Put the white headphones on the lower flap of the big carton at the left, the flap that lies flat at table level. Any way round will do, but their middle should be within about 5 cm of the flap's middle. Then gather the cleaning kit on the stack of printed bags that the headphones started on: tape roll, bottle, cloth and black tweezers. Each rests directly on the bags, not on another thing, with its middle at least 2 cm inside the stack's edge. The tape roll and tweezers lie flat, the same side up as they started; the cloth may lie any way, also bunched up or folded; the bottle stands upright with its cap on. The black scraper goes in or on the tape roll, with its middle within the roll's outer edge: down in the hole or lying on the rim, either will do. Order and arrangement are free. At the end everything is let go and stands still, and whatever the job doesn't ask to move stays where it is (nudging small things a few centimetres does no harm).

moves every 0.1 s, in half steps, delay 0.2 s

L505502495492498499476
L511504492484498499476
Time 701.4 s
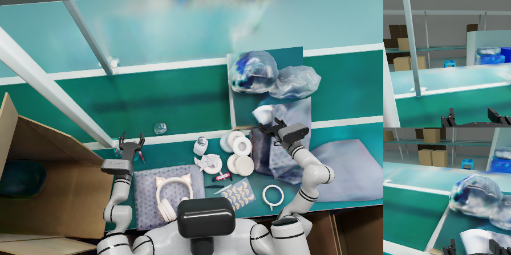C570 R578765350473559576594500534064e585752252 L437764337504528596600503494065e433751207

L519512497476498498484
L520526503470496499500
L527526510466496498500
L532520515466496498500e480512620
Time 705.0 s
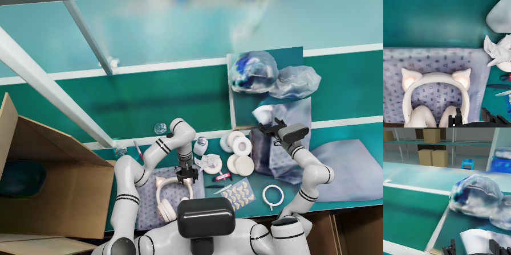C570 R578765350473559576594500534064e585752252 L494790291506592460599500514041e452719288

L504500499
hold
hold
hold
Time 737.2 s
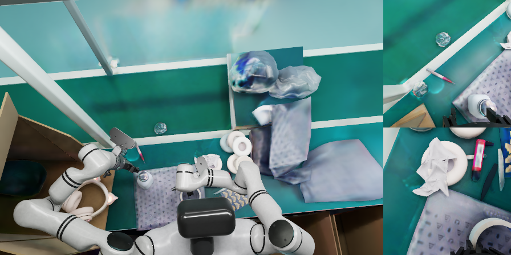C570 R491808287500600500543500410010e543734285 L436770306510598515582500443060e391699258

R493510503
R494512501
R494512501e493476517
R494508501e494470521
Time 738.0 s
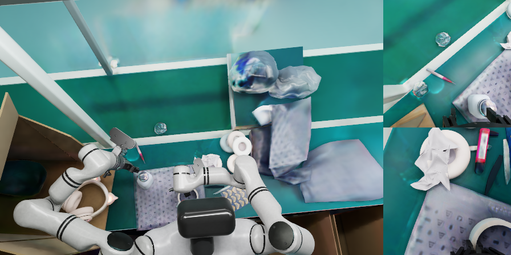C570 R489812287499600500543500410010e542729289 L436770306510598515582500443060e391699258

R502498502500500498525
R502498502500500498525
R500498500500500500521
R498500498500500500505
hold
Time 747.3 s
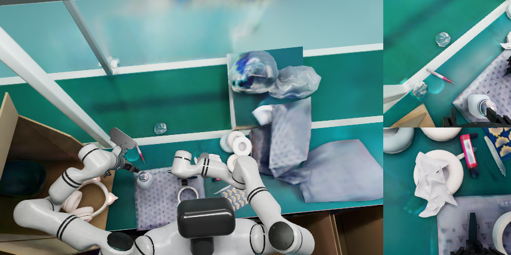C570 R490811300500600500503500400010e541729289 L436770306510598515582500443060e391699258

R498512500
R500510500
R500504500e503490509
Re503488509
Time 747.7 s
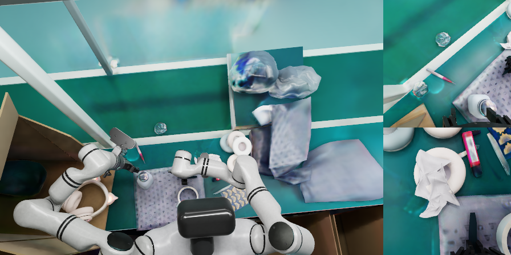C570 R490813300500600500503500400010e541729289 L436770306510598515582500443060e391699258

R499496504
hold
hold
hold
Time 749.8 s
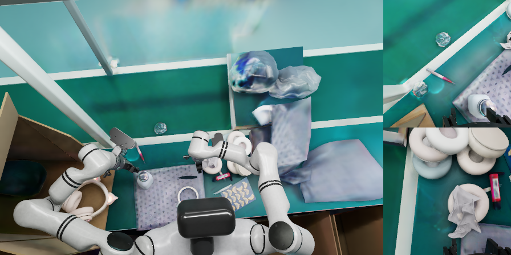C570 R505800315499600500519500402060e555720298 L436770306510598515582500443060e391699258

R511502508498498500500
R513502510498496498500
R511502510
R509502510
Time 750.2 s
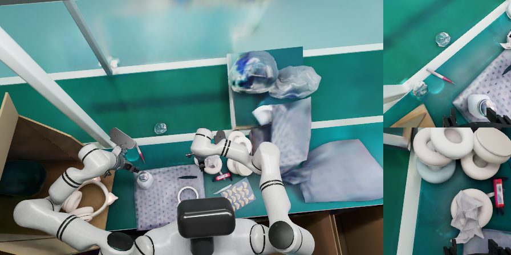C570 R508801316500600500520499402060e557719298 L436770306510598515582500443060e391699258

R511502510500498500500
R509502506
R506502503
hold
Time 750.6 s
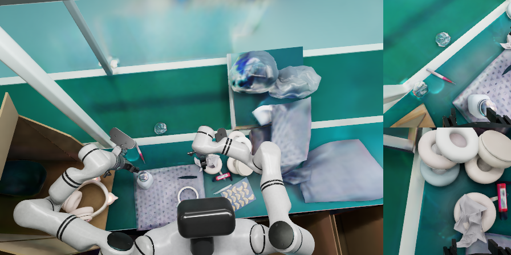C570 R509801318500600500522500402060e558719299 L436770306510598515582500443060e391699258

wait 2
R518506499500504500500
R535512500500508500500
R538522502500508500500
R528526503
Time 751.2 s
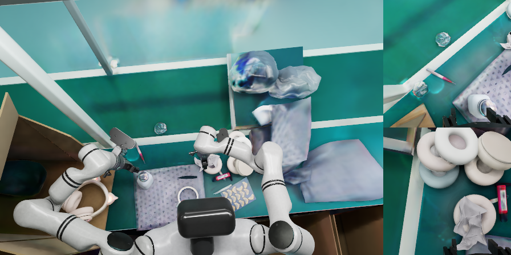C570 R512802318500600500519500402060e560720298 L436770306510598515582500443060e391699258

R518524501500504500500
R514520502
R510514502
R504512501
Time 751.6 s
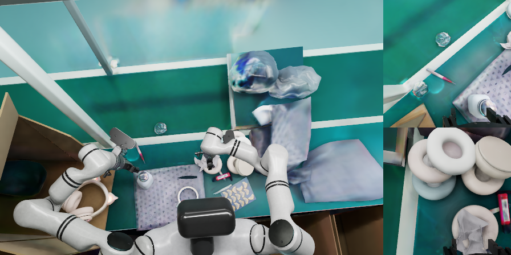C570 R517807318500600500516500401060e564723297 L436770306510598515582500443060e391699258

R500512500
R500514498
R500516498
R500516498
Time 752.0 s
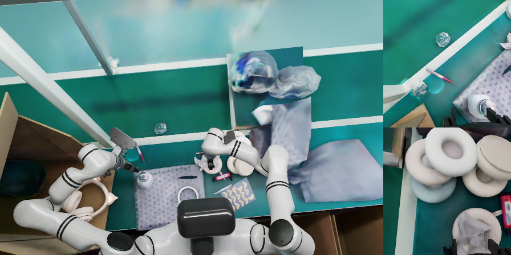C570 R517809319500600500516500401060e565724297 L436770306510598515582500443060e391699258

R500510498
R500506500
R500502500
hold
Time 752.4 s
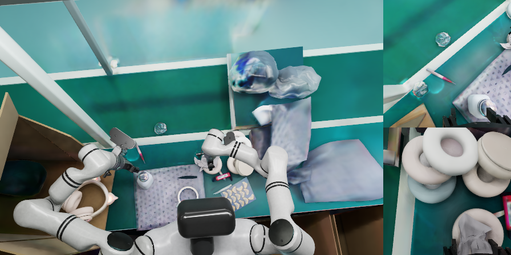C570 R517811318500600500516500401060e565725296 L436770306510598515582500443060e391699258

hold
hold
R500502500500500500460
R500502500500500500460
R500502500500500500460
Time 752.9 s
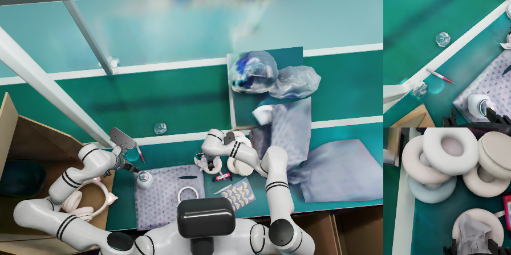C570 R517811318500600500516500401050e565725296 L436770306510598515582500443060e391699258

R500500500500500500470
R500500500500500500482
R500500500500500500485
R500500500500500500485
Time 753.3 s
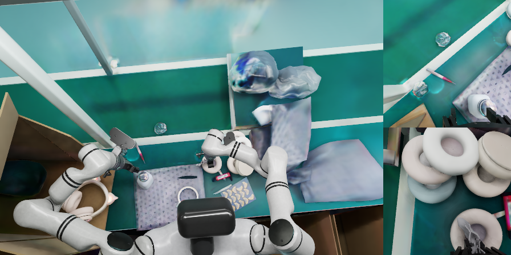C570 R517811318500600500516500401016e565725296 L436770306510598515582500443060e391699258

R500500500500500500485
R500508500
R500510500
R500510498
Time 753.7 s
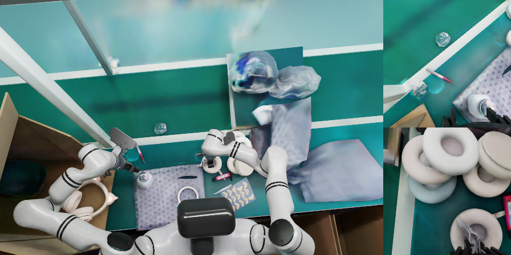C570 R517811319500600500516500401016e564725296 L436770306510598515582500443060e391699258

R498506500
R498504498
hold
hold
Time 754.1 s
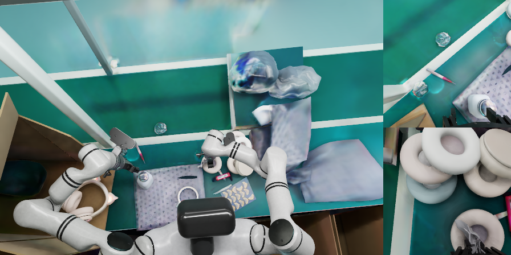C570 R517813319500600500516500401016e564725296 L436770306510598515582500443060e391699258

R500502498
hold
hold
R500500500
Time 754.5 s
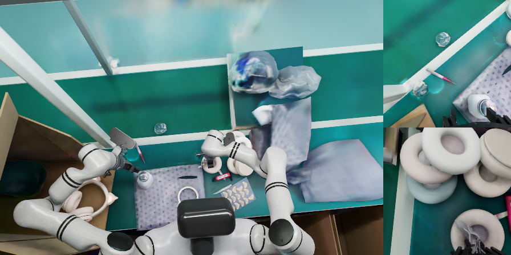C570 R517813319500600500516500401016e564726296 L436770306510598515582500443060e391699258

hold
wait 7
R498476500
R496452499
R477430492504490503490
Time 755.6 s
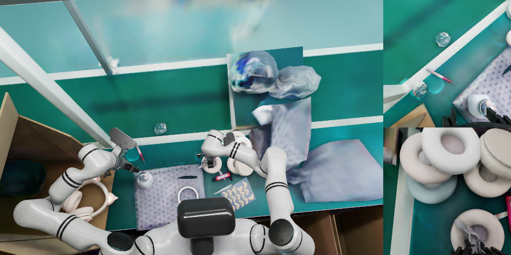C570 R517812318500600499516499401016e564724296 L436769306510598515582500443060e391699258

R461422481503478505490
R447448467503468507490
R445476465505466505490
R462494471504476503490
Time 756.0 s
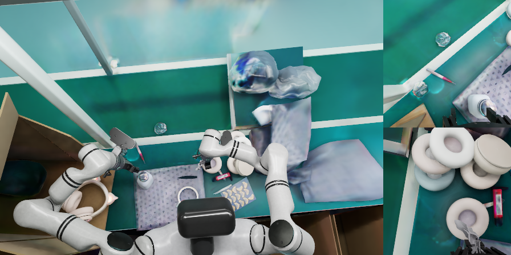C570 R510799314497600501529501404016e563721298 L436769306510598515582500443060e391699258

R460496473503476505490
R451498466503468505490
R458496473503476505490e477508494
R460496473503476505490e477508494
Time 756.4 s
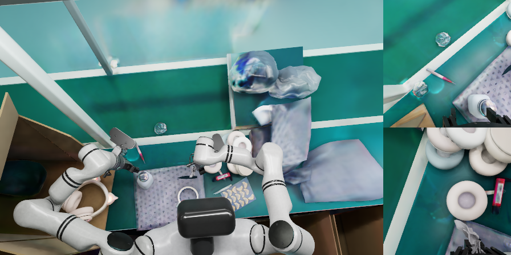C570 R500798306494600502550504413016e558721298 L436769306510598515582500443060e391699258

R451498466503470507490
R458498471503476507490
R460498473503476505490
R451498466503468505490
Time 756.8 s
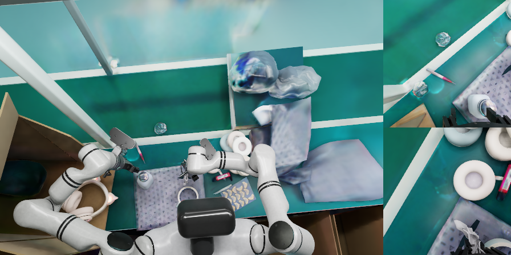C570 R493798300490599501562507422016e553722297 L436769306510598515582500443060e391699258

R458498471503476505490
R460498471503478505490
R451498466503470505490e467480501
R460496471501476504490e475476504
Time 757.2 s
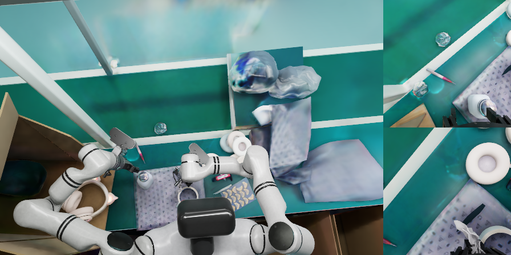C570 R484798293487599501577511437016e547721296 L436769306510598515582500443060e391699258

R460496473503476505490
R451498467505470507490
R460498471503476507490
R462500473503476505490e470480497
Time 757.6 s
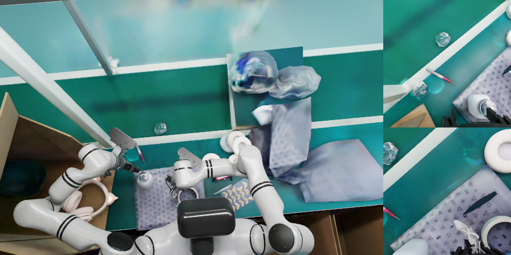C570 R475798286483598500587515453016e541718295 L436769306510598515582500443060e391699258

R453502468503470505490e461474493
R458498471503478505490
R477518480502488502490
R486532486502488502490
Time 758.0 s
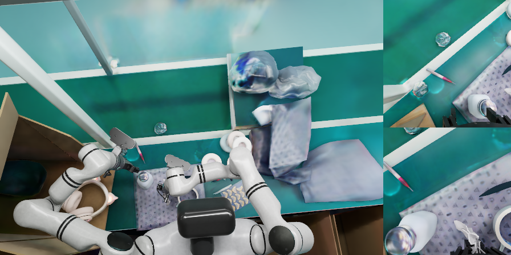C570 R468799280480598499593518468016e536717294 L436769306510598515582500443060e391699258

R488534486502490502490e488496496
R489526490502494502490e488488498
R490512496
R496512501
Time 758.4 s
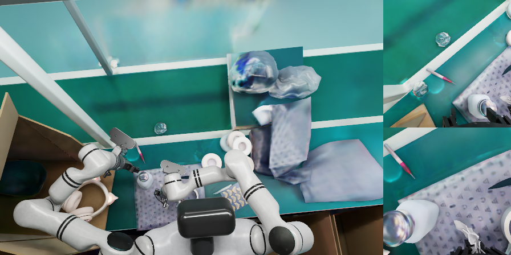C570 R466805278479598498595519474016e534717292 L436769306510598515582500443060e391699258

R498514500
R500514500e493486503
R500512500e493482505
R497508506
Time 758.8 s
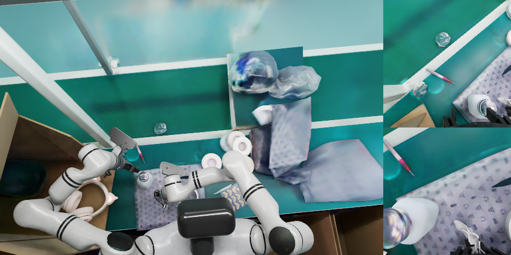C570 R466809277479598498595519474016e533717292 L436769306510598515582500443060e391699258

R499510506
R500510502
R500506502e496490501
Re493486503
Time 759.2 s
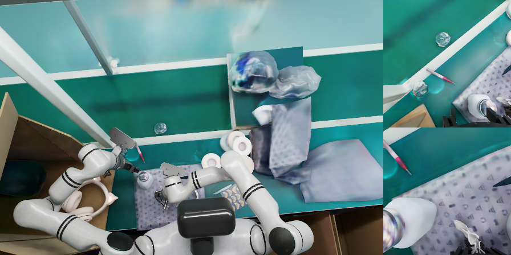C570 R466811277479598498595520474016e532715292 L436769306510598515582500443060e391699258

R497496506
R497496506
R497496504
R497498504
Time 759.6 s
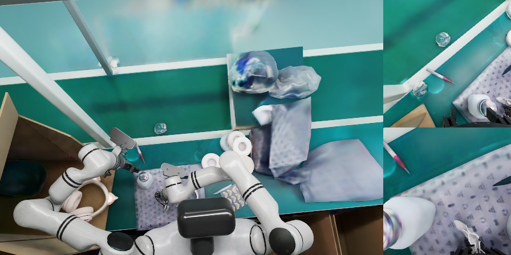C570 R466811277479598498595520474016e532714292 L436769306510598515582500443060e391699258

R499498504
hold
hold
hold
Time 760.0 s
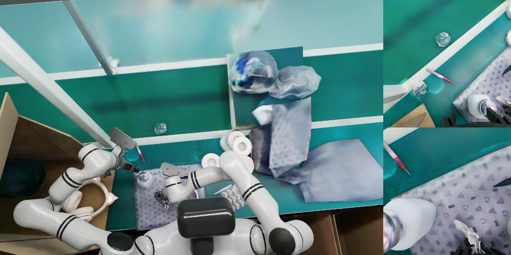C570 R466811277479598499594520474016e532714292 L436769306510598515582500443060e391699258

hold
R498500500500498500529
R500500500500498500529
R500500500500500500524
R500500498500500500507
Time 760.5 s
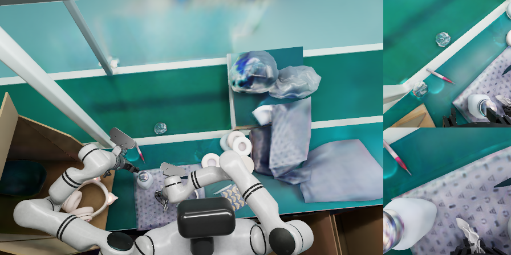C570 R466811277479598498595520474040e532714292 L436769306510598515582500443060e391699258

hold
hold
hold
hold
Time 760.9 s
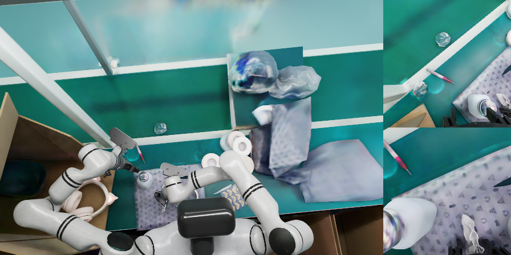C570 R466811277479598498595520474044e532714293 L436769306510598515582500443060e391699258

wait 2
R506480501
R510458502
R537444512500496498500
R564444519501492494500
R577468527501490492500
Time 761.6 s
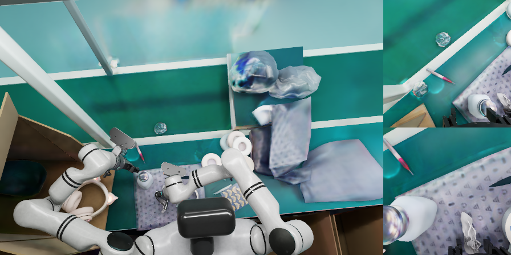C570 R469804277479598498595519477044e535711295 L436769306510598515582500443060e391699258

R573490526503490494500
R575502523503490494500
R544500515501494496500
R544500515501496496500
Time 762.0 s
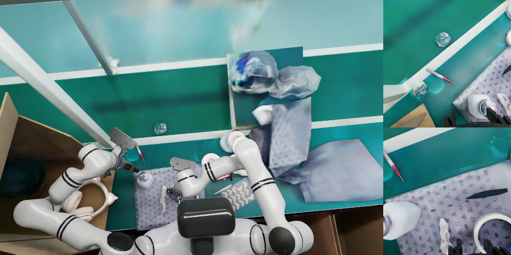C570 R485800281485599498598515486044e545706301 L436769306510598515582500443060e391699258

R559500514501492494500
R576502521501490492500
R544500515501496496500
R546500514501496496500
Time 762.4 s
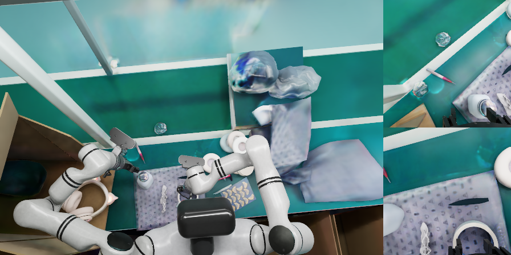C570 R496800284489599498599511493044e553704303 L436769306510598515582500443060e391699258

R559500514503490494500
R576502521503490492500e558502504
R544500515501494496500e540508501
R544502513501496496500
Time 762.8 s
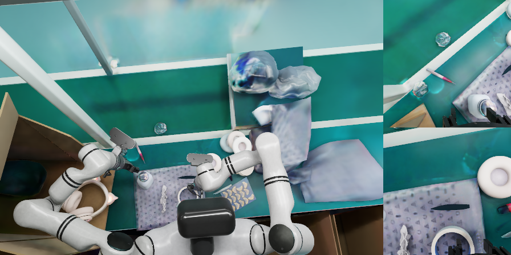C570 R507800286492600498600508500044e560703304 L436769306510598515582500443060e391699258

R556500515501492496500
R576502521501490492500
R546500514
R545502511501496496500
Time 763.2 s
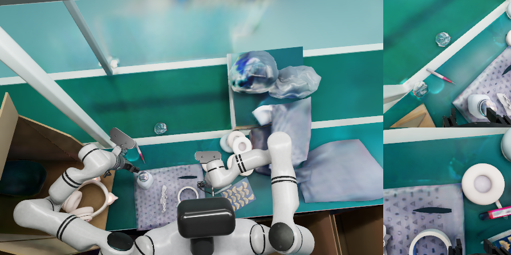C570 R518801289496600499600504506044e569702303 L436769306510598515582500443060e391699258

R559506514501492496500
R574508518503494494500e563504486
R545504511e542510489
R537510508
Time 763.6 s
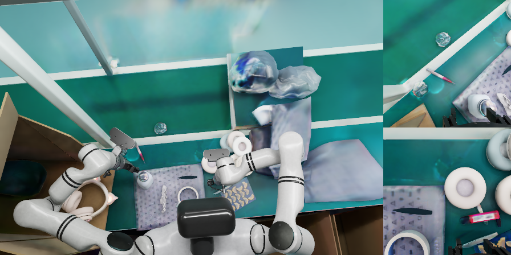C570 R530802292499600500599501512044e578701302 L436769306510598515582500443060e391699258

R537516510500498500500
R543518511
R531514509
R527512509e529516486
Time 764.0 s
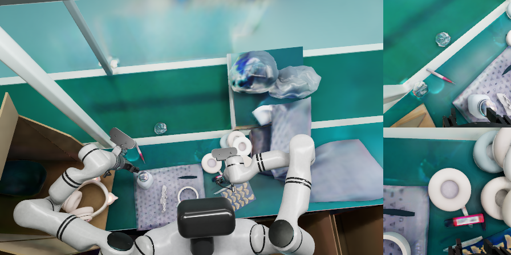C570 R536804294500600500599500514044e584703300 L436769306510598515582500443060e391699258

R515508505e520516489
R514506502
R512506504
R513506504
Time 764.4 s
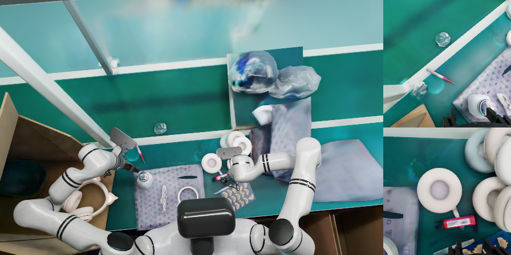C570 R540806295500600500599500513044e589704298 L436769306510598515582500443060e391699258

R514508502
R514508502
R513508504
R510504504e511514492
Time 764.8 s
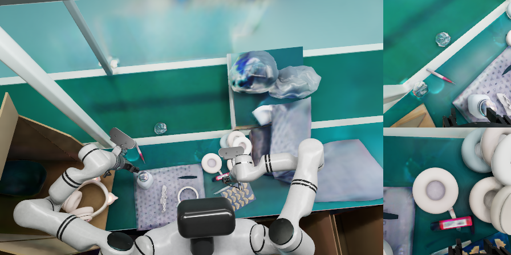C570 R542807295500600500599500513044e591705297 L436769306510598515582500443060e391699258

R504502503e507514493
hold
hold
hold
